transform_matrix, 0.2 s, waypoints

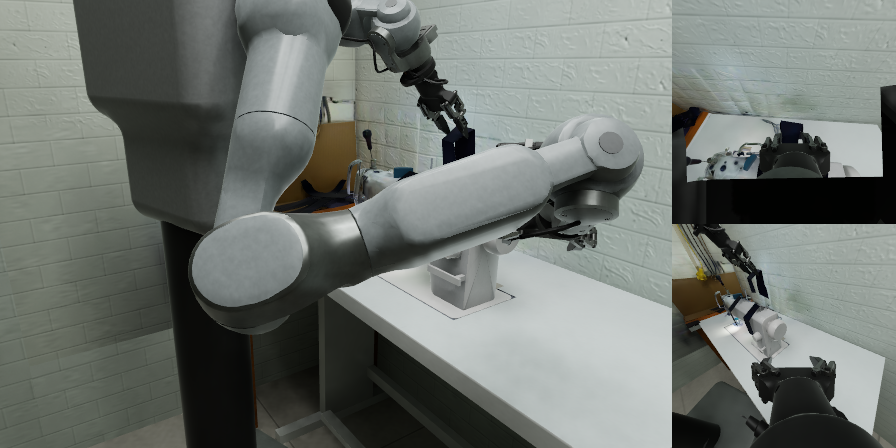R 292 -446 207, 74 33 -59, 40 -92 -1, 89. L 561 -175 332, 61 -23 -76, -28 -96 7, 48. Camera -482 -644 483, 75 58 -31, 61 -79 0
right matrix: 0.546 0.396 0.739 0.292 0.222 -0.918 0.328 -0.446 0.808 -0.015 -0.589 0.207; gripper: 0.089
left matrix: 0.740 -0.277 0.613 0.561 -0.169 -0.959 -0.229 -0.175 0.651 0.065 -0.756 0.332; gripper: 0.048

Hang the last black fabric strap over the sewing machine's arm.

left matrix: 0.747 -0.280 0.603 0.531 -0.169 -0.957 -0.236 -0.178 0.643 0.074 -0.762 0.318; gripper: 0.045
